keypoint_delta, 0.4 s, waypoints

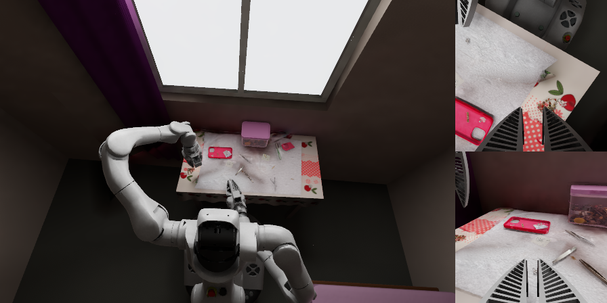R 5 1341 490, -21 39 90, 97 0 22, 15. L -194 1274 580, 0 100 0, -90 0 -43, 29. Camera 1389, -1 89 46, 100 1 0

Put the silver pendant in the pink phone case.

R511515483492495500501496503 L500500500496500498504500502
